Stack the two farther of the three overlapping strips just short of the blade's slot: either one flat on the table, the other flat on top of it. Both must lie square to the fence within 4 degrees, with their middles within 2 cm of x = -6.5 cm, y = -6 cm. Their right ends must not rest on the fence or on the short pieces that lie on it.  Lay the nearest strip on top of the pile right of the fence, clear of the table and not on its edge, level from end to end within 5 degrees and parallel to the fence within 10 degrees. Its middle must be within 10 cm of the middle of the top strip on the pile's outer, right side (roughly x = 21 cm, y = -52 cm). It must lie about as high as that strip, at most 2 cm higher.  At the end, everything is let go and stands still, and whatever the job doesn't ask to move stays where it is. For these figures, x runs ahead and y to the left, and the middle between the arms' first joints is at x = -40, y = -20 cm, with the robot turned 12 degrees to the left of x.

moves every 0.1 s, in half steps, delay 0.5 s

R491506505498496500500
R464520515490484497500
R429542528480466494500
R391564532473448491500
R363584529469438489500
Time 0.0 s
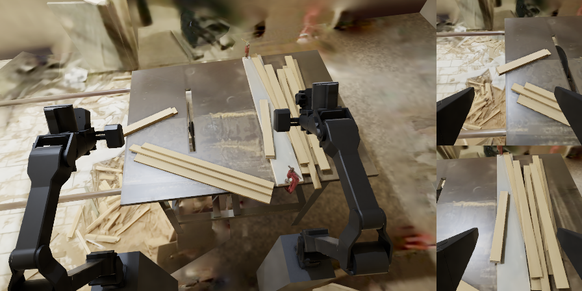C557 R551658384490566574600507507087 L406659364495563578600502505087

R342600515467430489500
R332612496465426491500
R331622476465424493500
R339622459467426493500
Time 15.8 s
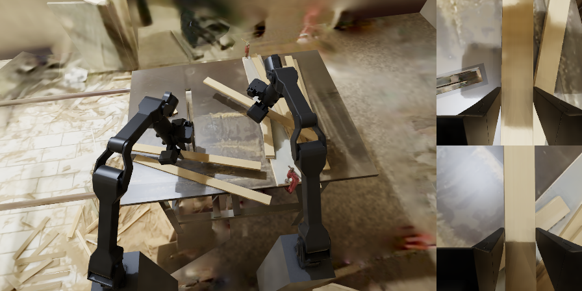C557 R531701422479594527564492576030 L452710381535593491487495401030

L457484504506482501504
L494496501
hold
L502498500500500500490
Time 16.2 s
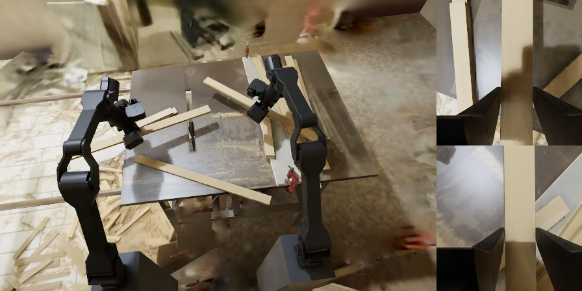C557 R531701422479594527564492576030 L412698395526593526545512411030

hold
hold
L500500500500500500504
L500500500
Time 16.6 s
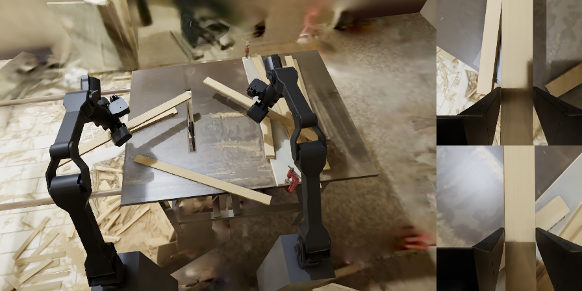C557 R531701422479594527564492576030 L403695395522592533556516419030

hold
L500498500500500500490
R482504498500496500490
R432508492500484498490
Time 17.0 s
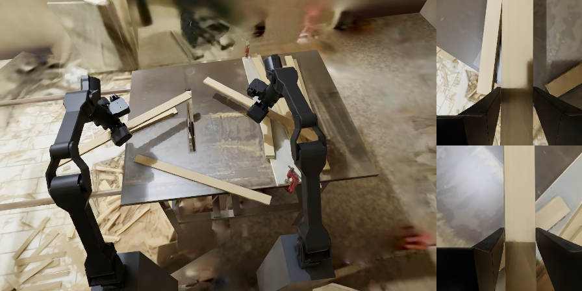C557 R531701422479594527564492576030 L403695395522592533556516419030

R369514478502470498490 L500502500500500498504
R315518457506456499490
R287524434506450497490
R275526411506446497490 L502500500500500500490
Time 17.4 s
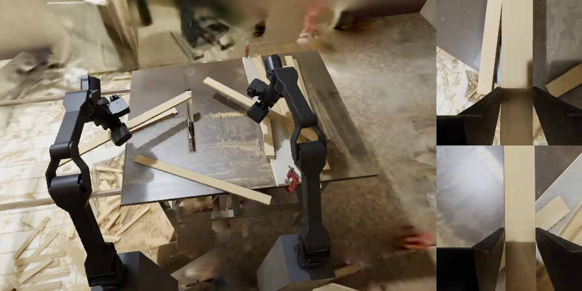C557 R530702422479594527564492576030 L403695395522592533556516419030

R289526394506448499490
R316520388508452499490
R362518403506464501490 L500498500500500500504
R418510436504478500490
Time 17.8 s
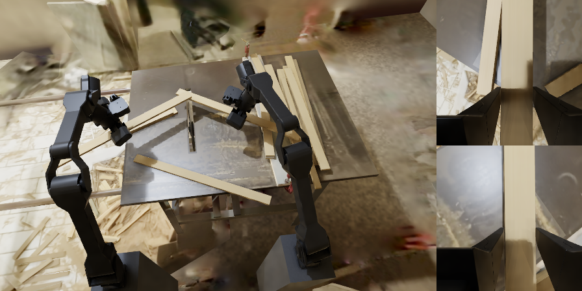C557 R503705416474594524546490588030 L403695395522592533556515419030

R468504475502492500490
R494502497 L498500500500500500490
R502498504
hold
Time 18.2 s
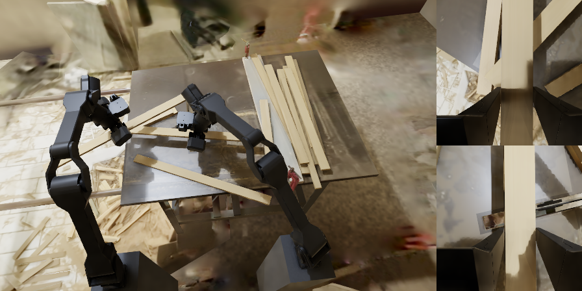C557 R464710394468593517512486598030 L403695396522592533556515419030

L502502500500500500504
hold
hold
L500498502500502500490
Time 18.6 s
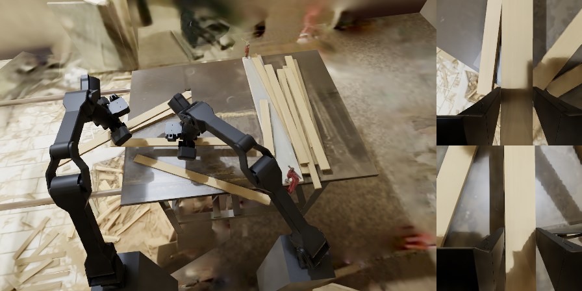C557 R458711389467593517506484599030 L403695395522592533556515419030

hold
hold
L500500500500500500504
hold
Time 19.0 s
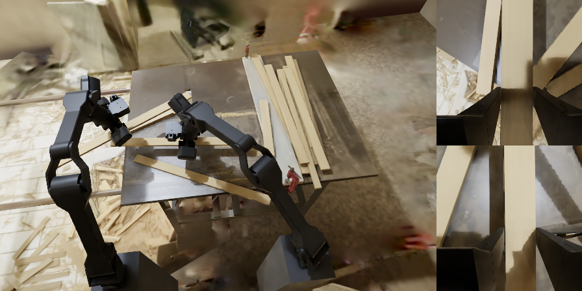C557 R458711389467593517506484599030 L403695395522592533556515419030

hold
L500502500500500500490
hold
hold
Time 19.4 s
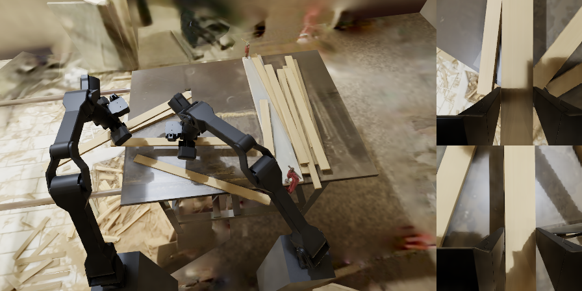C557 R458711389467593517506484599030 L403695396522592533556515419030

L500498500500500500504
hold
hold
L500502500500500500490
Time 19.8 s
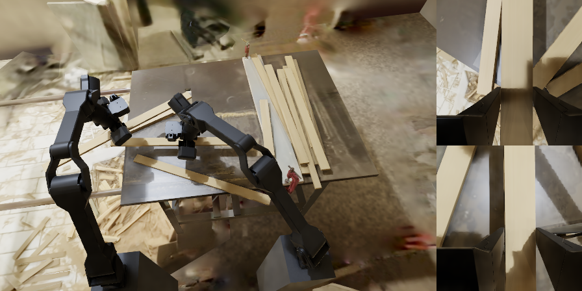C557 R458711389467593517506484599030 L403695396522592533556515419030

hold
hold
R502512500496500500490 L500500500500500500504
R502524500492502499490
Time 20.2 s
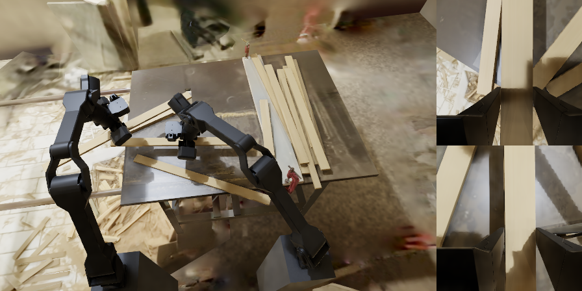C557 R458711389467593517506484599030 L403695396522592533556515419030

R498534498490502499490
R500524500494502499490 L500498500502500500490
R500520500494500499490
R500522498494500499490
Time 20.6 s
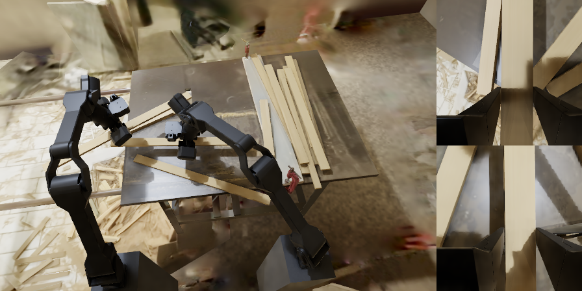C557 R458711389467593517506484599030 L403695395522592532556515419030

R500524498494500499490 L500500500500500500504
R502522500
R500518498
R500516500 L502500500500500500490
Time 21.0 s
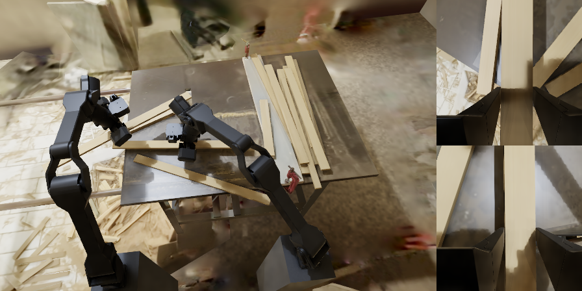C557 R458716389468594513507489599030 L403695395522592533556515419030

R500514498
R500510500
R500506500498500500519 L500500500500500500504
R500502500498500500519
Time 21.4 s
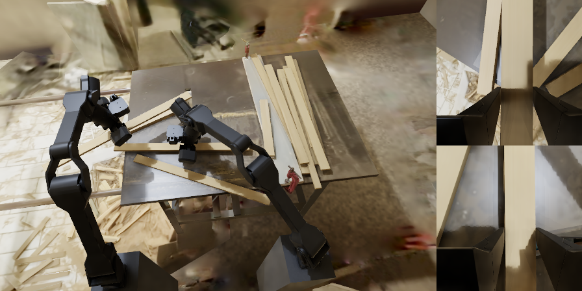C557 R458720389468594510507492599030 L403695395522592533556516419030

R500500500500500500513
L500502500500500500490
hold
hold
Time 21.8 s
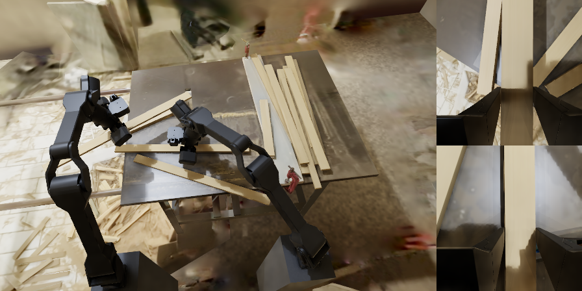C557 R458722389468594510507492599032 L403695395522592533556516419030

L502500500498500500504
R500488500502502500500
R500478500506504501500
R502476500506504501500 L498502500500500500490
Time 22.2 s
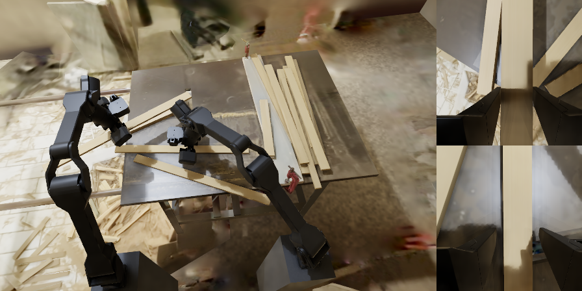C557 R458722389467594509507492599047 L403695395522592533556516419030

R502476502506502501500
R500474500506502501500
R500480500506502501500 L500498500500500500504
R502494500
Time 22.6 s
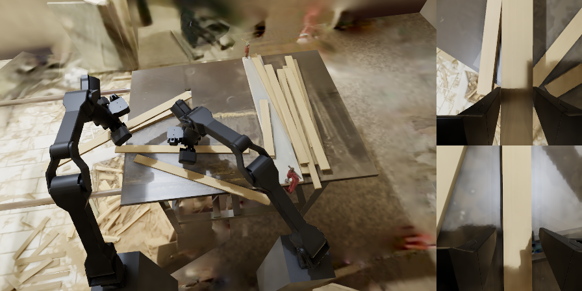C557 R458720389467594511508491599047 L403695396522592533556515419030

hold
L502500500500500500490
hold
hold
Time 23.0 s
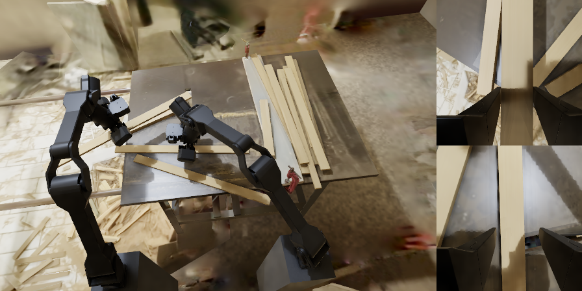C557 R458715389467593515509487599047 L403695396522592533556515419030

L500500500500500500504
hold
hold
L498500500500500500490
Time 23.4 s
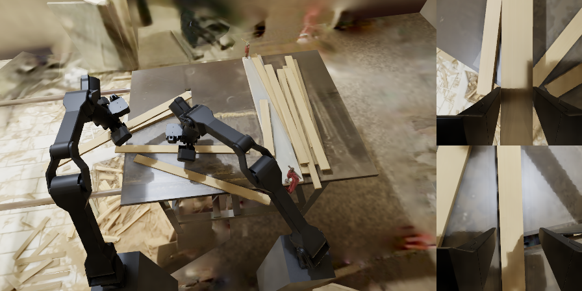C557 R458715389467593516509486599047 L403695396522592533556515419030

hold
hold
L502502500500500500504
hold
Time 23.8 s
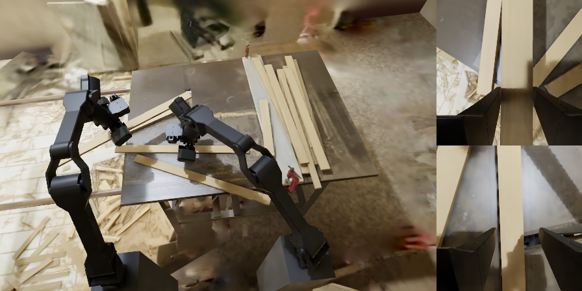C557 R458715389467593516509486599047 L403695396522592533556515419030

hold
L498498500502500500490
hold
hold
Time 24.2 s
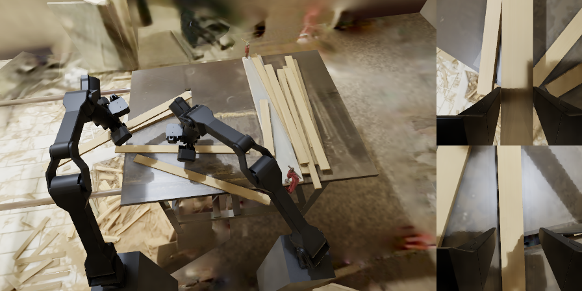C557 R458715389467593516509486599047 L403695396522592533556515419030

L500500500500500500504
hold
R498496498
R503494490498504502500 L500500500498500500490
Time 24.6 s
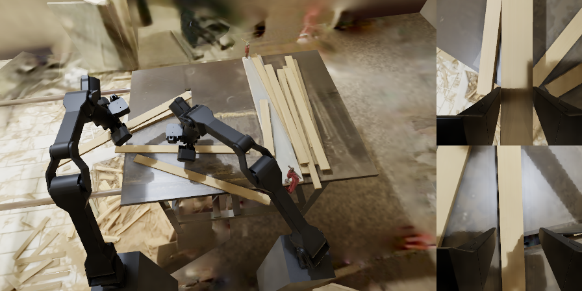C557 R458715389467593516509486599047 L403695395522592533556516419030

R506494478494506503500
R511494469493510505500
R516494457491512507500 L500502500500500500504
R521496450489514507500
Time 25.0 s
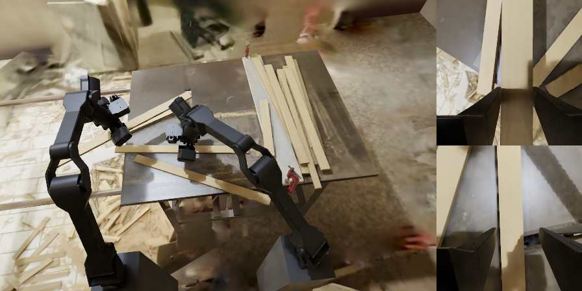C557 R458715389467593516509486599047 L403695395522592533556516419030

R525496442487514507500
R530500438487514509500 L500500500500500500490
R534504433487514509500
R538506433487514509500
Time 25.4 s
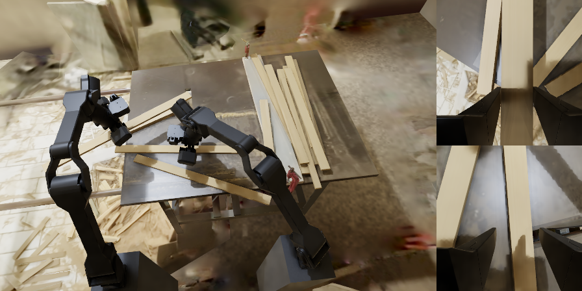C557 R459714384466593515515490598047 L403695395522592533556515419030

R540508435487514507500 L500500500500500500504
R536510441489512505500
R531512451491510505500
R524510462494508503500 L500500500500500500490
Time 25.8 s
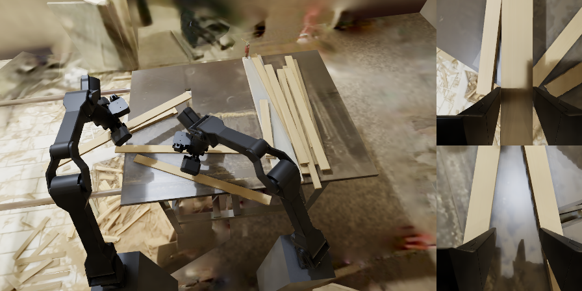C557 R465712373462592511525499597047 L403695395522592533556515419030

R514506477496504502500
R507502491
L500500500500500500504
hold
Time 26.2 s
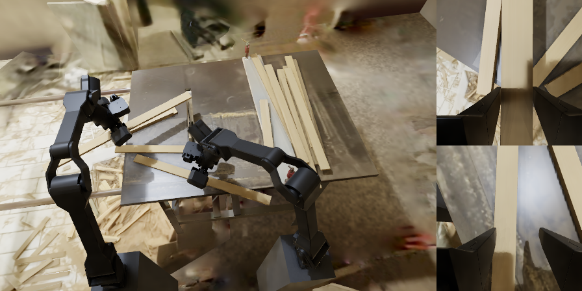C557 R472713361459591508534507594047 L403695395522592533556515419030

hold
L502502500500500500490
hold
hold
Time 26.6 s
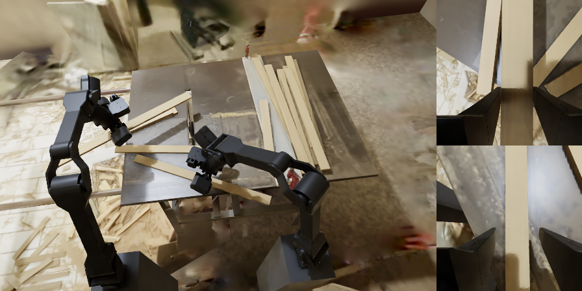C557 R474714357458590507537510592047 L403695395522592533556515419030

L500498500500500500504
hold
hold
L500500500500500500490
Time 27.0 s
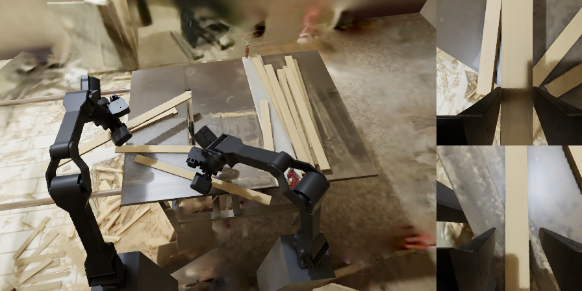C557 R474714357458590507537510592047 L403695395522592533556515419030

hold
R498512500
R500524502 L500502498500502500504
R500530498
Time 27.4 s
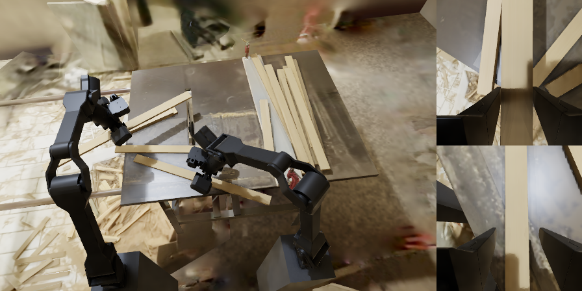C557 R474714357458590507537510592047 L403695396522592533556516419030

R502528500
R500528500 L500498502500500500490
R500524500
R500518502
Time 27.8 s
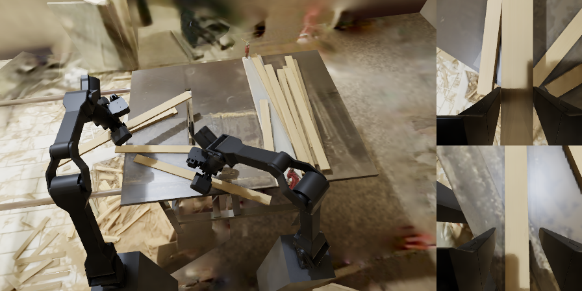C557 R474716357458590508537509593047 L403695395522592533556515419029

R500516500 L500502500500500500504
R502514498
R500508498
R502508498500500500475 L500498500500500500490
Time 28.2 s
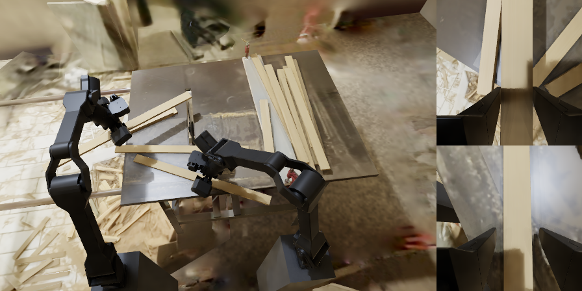C557 R474720357458590508537509593047 L403695396522592533556515419030

R500508498498500500475
R500508498498500500487
R502504498498500498493 L500500500500500500504
R502508496498500498493
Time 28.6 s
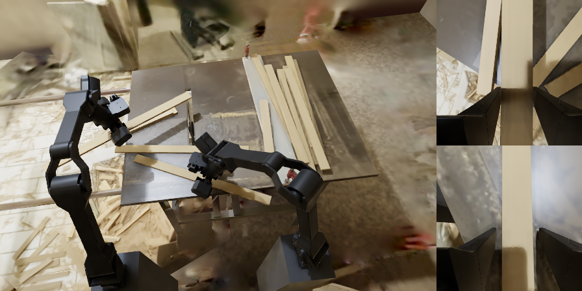C557 R474722357457590508537509593047 L403695395522592533556515419030

R500506496498500500493
R502494496 L500500500500500500490
R500484496
R500474498500498498490
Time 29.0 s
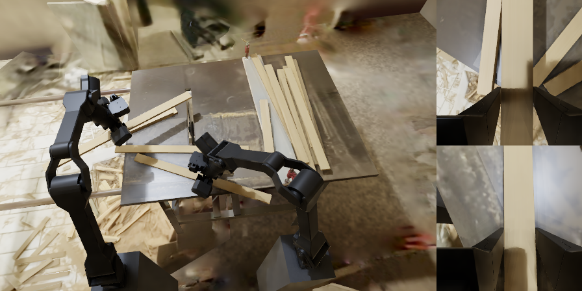C557 R474722358457590509537509592030 L403695396522592533556515419030

R500470500 L500502500500500500504
R500480500
R498482504500488500490
R495476510502478500490 L500500500500500500490
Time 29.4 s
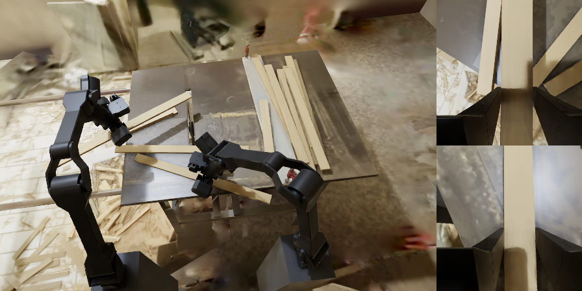C557 R474722357457590508537510592030 L403695395522592533556515419030

R495472512504474500490
R495474514502472500504
R493476513502468498500 L500498500500500500504
R495482512502476500490
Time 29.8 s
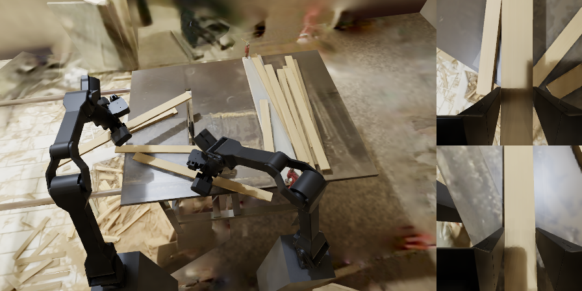C557 R474717357458590507535509593029 L403695395522592533556515419030

R497490506502480500490
R497490508502484500490 L500500500500500500490
R498492504500490500504
R500496500
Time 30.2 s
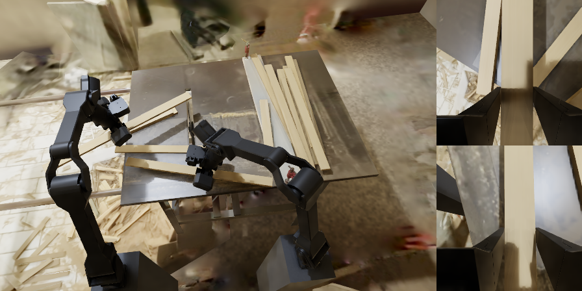C557 R473712359457590500518509598029 L403695395522592533556515419030

R500500500500500500490 L500500500500500500504
hold
hold
R500500500500500500504 L500500500500500500490
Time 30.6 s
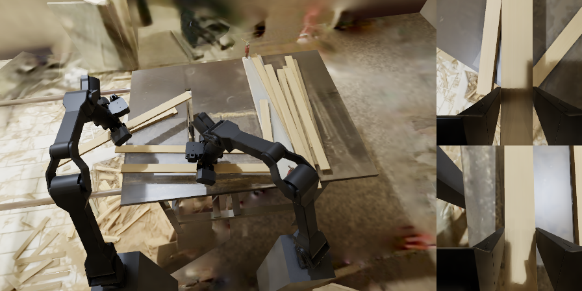C557 R473710361457590495504507600029 L403695395522592533556515419030

hold
R500498500500500500490
L500500502500500500504
hold
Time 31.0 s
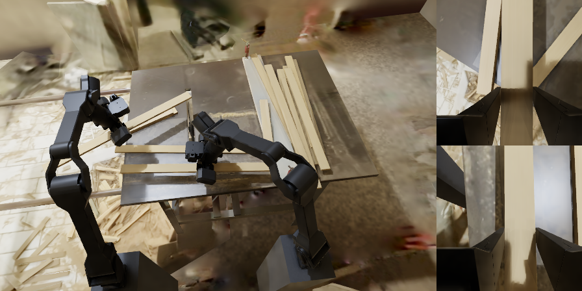C557 R473710360457590494503508600029 L403695395522592533556515419030

R500500500500500500504
L500502500500500500490
R500500500500500500490
hold
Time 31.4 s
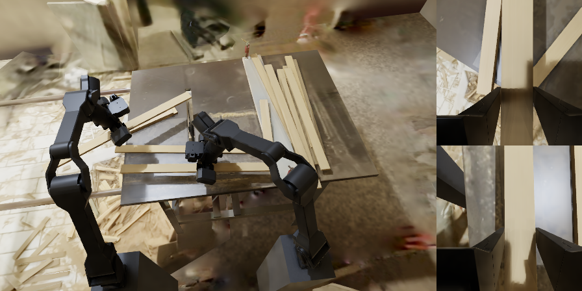C557 R473710360457590494503508600029 L403695395522592533556515419029

L500500500500500500504
R500500500500500500504
R505498513500504500500
R520498546500516498490 L502500500500500500490
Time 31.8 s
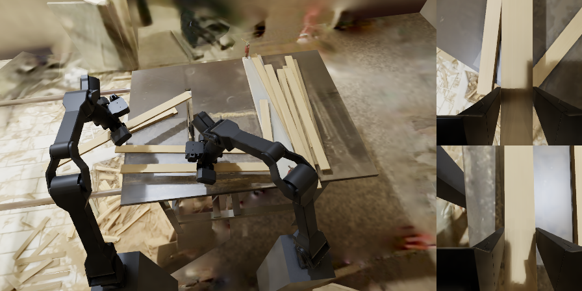C557 R473710360457590494503508600029 L403695396522592533556515419030

R544494590500532498490
R572494631500548498490
R606492660498560498490 L500500500500500500504
R641490674500570498504
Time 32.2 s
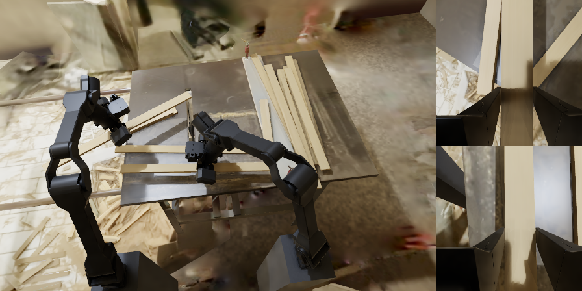C557 R473710361457590494503508600029 L403695396522592533556515419030

R675490675500576498500
R706492666500580500490 L500500500500500500490
R728494644500582500490
R740496617500580500490
